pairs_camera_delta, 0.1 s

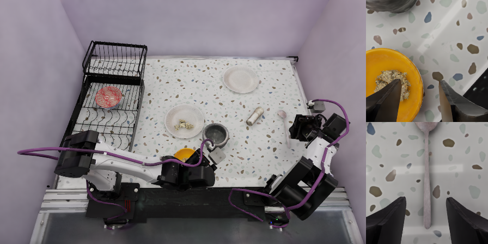R 470 26 955, 1 -40 92, 100 3 1, 43. L 66 165 863, 50 -20 84, 66 72 -22, 39. Camera 942, 1 -49 -87

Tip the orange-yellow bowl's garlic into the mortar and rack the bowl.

R: grip=+1 | L: position x=+0 y=-2 z=+1 rotation rx=+0.7 ry=+0.1 rz=-1.4 grip=+1
